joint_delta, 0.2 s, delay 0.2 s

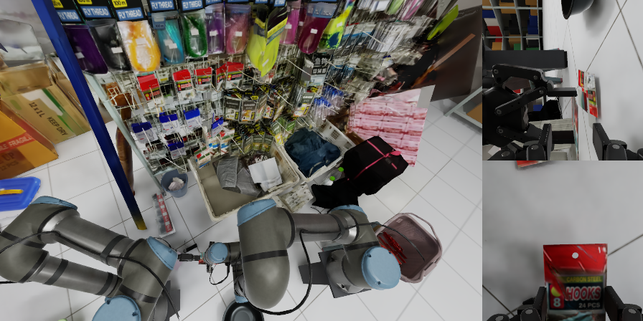R joints -2 -157 -109 7 88 188, 160 172 102, 3 16 -99, -99 17 0, 59. L joints -29 -181 -128 -41 70 267, 169 230 114, -17 -97 -17, 3 17 -98, 44. Camera 49 112 1250, 53 -16 -84, -16 -98 8

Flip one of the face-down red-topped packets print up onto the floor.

R502489483506502502483 L500500500500500500499
